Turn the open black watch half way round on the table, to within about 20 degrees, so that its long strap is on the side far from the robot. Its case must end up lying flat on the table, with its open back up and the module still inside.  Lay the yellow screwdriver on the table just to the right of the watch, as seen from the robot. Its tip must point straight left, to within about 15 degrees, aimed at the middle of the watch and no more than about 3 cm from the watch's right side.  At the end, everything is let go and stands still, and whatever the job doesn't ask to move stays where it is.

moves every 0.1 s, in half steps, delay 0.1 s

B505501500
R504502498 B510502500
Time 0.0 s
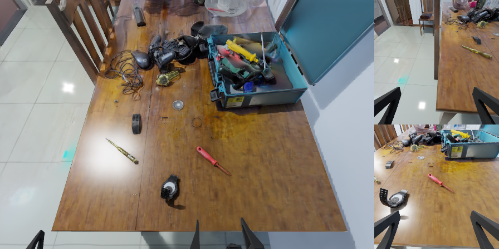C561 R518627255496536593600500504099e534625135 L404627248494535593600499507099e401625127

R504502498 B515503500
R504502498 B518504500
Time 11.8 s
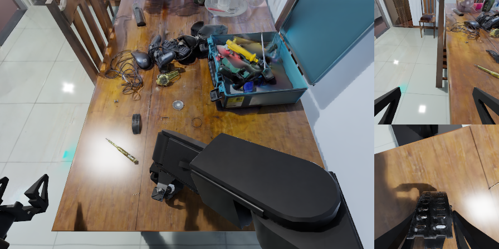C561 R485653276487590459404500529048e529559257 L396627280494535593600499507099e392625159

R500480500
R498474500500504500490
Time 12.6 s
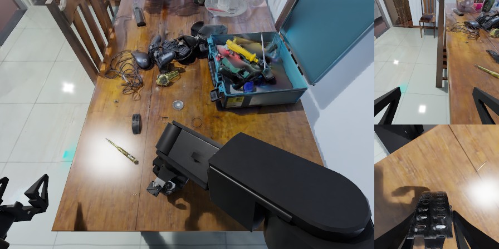C561 R486650278479591465417501555048e537561254 L396627280494535593600499507099e392625158

R488492495500536506490
R490490496500538506490
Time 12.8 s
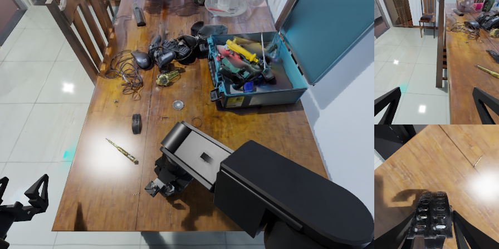C561 R486650278474591469425501566048e540565251 L396627280494535593600499507099e392625158

R488492495500538506490
R490492496500538508490e534554456
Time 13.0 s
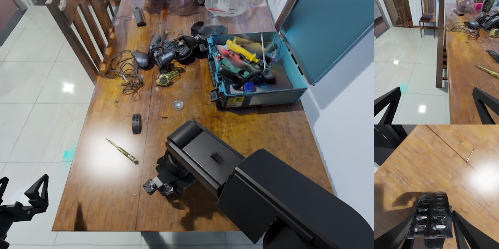C561 R486650278470592473435501576048e544571247 L396627280494535593600499507099e392625158

R492492498500538508490e530550455
R504492504502538502490
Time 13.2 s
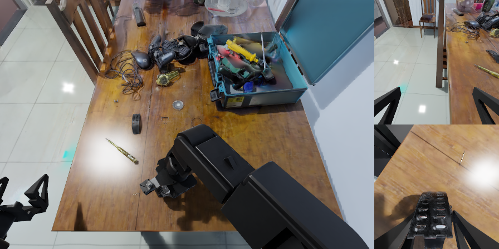C561 R484650277465591477446500584048e547577243 L396627280494535593600499507099e392625158

R500492502500542504490
R500500498498542504490e530530459
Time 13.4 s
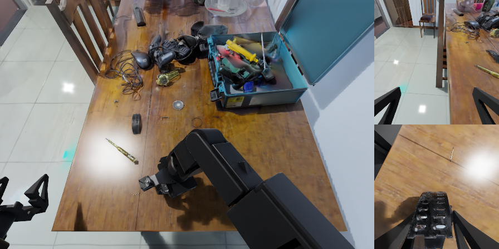C561 R485649277463591483458500591048e549583238 L396627280494535593600499507099e392625158

R498498500500540504490e533508472
R518500499502534494490
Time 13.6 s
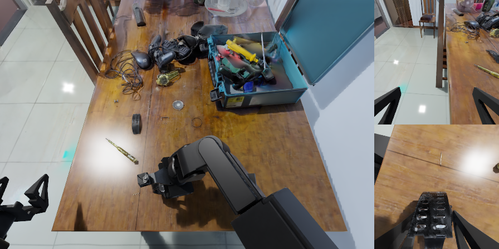C561 R483649278457590489475500597048e551587233 L396627280494535593600499507099e392625158

R502494494502534500490
R489494487502532502490
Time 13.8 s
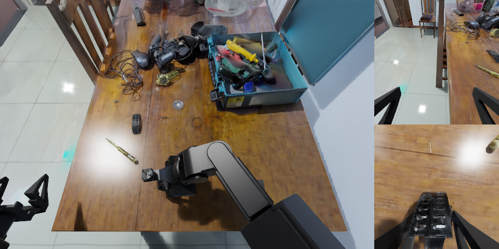C561 R486650279459591495490500599048e554587230 L396627280494535593600499507099e392625158

R486488491502532504490
R490482494504534504490
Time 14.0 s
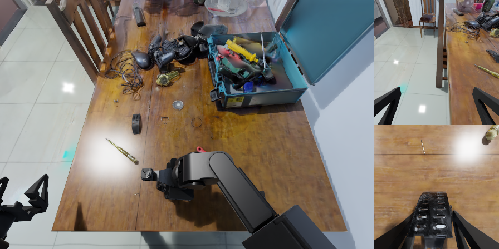C561 R485651278459591500503501600048e556590226 L396627280494535593600499507099e392625158

R494484494504536504490
R488484491504534506490
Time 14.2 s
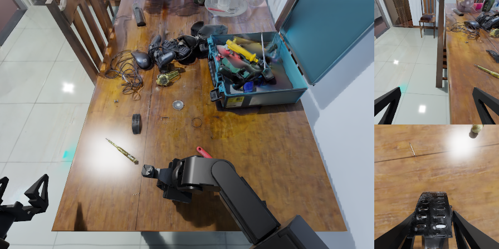C561 R486651279459591507518500598048e557593222 L396627280494535593600499507099e392625158

R486484491504532504490
R486482493504534504490
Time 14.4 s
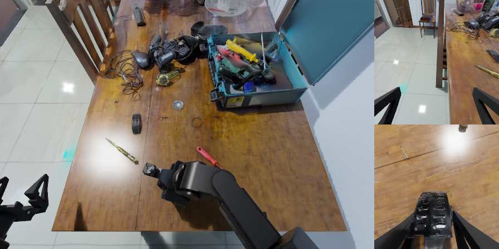C561 R486651278461591513532500595048e558596218 L396627280494535593600499507099e392625159

R482480495504534504490
R480482493504532504490
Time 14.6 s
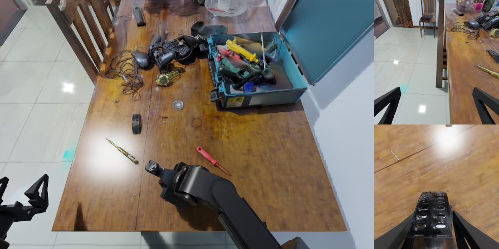C561 R487651279464591518546500589048e558599214 L396627280494535593600499507099e392625159

R472482495504532506490
R474482495506534506490
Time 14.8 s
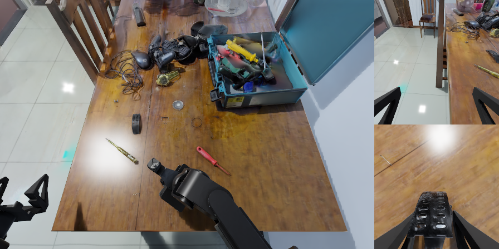C561 R487651279467591523558500582048e557602211 L396627280494535593600499507099e392625159

R476482495506534506490
R476480493504532506490
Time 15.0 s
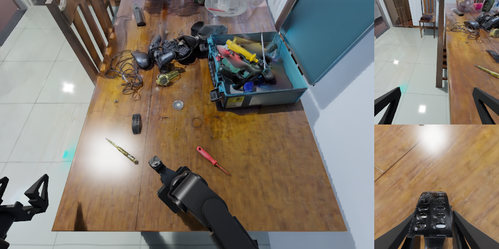C561 R487651279471591529569499572048e555605207 L396627280494535593600499507099e392625159

R476480497504534506490
R478480499504534506490
